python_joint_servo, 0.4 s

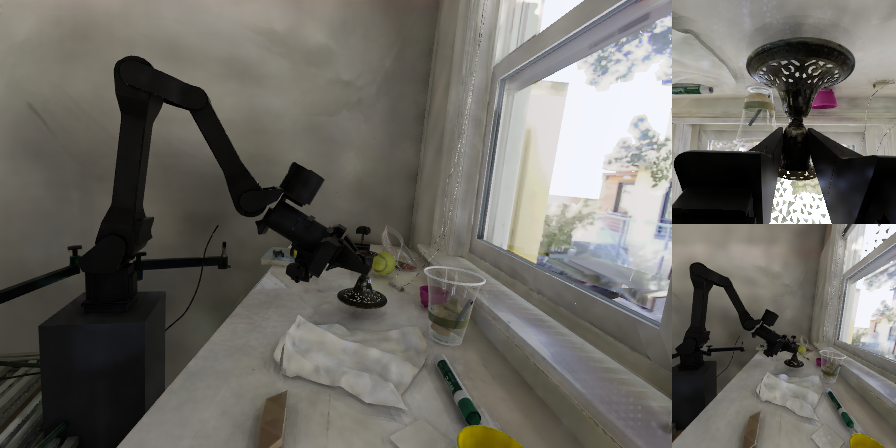R joints -2 96 37 32 17 -170, 431 -65 89, 84 -32 -44, 37 93 2, 19. Camera 217 -619 248, 27 95 -14, 96 -26 8
arm.servo_j([-0.033, 1.680, 0.645, 0.556, 0.299, -2.968])
arm.gripper.move(0.019)

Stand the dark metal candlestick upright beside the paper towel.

arm.servo_j([-0.047, 1.684, 0.632, 0.583, 0.293, -3.000])
arm.gripper.move(0.000)
